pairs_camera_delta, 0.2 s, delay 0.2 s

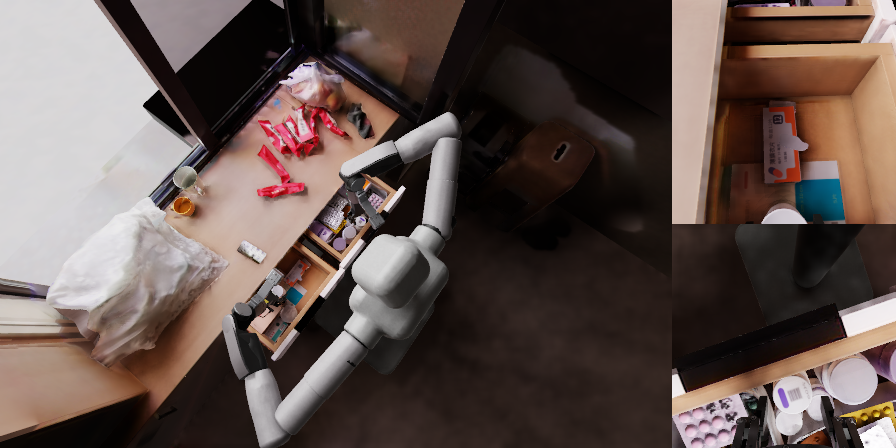R 94 -23 1438, 15 49 86, -85 51 -14, 49. L -219 253 1395, 30 -15 94, 79 59 -16, 56. Camera 1534, 0 -27 -96

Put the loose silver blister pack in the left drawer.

R: position x=+1 y=+0 z=+0 rotation rx=-0.1 ry=+0.1 rz=-0.1 grip=-1 | L: position x=+1 y=-6 z=-18 rotation rx=-1.5 ry=-2.0 rz=-3.1 grip=+1
